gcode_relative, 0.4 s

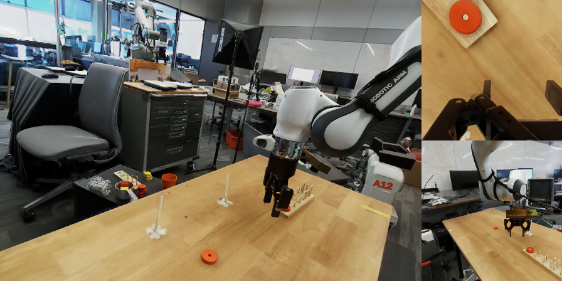R 594 27 53, 1 1 -100, -75 66 0, 63. Camera 355 609 419, 62 -72 -31, -72 -68 14

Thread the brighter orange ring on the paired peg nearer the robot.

G91 G1 X3.6 Y46.6 Z0.0 A0.0 B0.0 C-0.5 S63.5
